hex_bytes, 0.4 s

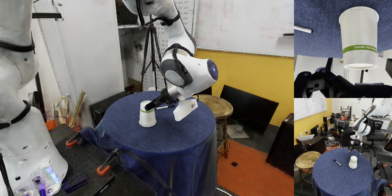R 14 366 655, -53 65 55, -71 2 -71, 88. Camera 475, -2 45 89, 100 3 0

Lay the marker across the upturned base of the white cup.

5186235F060CA445D5000
